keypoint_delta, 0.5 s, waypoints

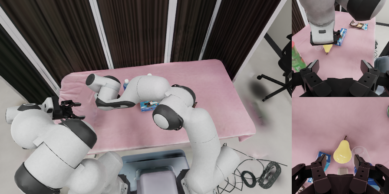R -201 990 651, 33 92 22, -55 0 83, 58. L -386 846 482, 76 53 37, 44 -1 -90, 85. Camera 1135, -2 83 56, 100 3 0

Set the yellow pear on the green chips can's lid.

R502524509505500503496499508 L500499500502501496498501504
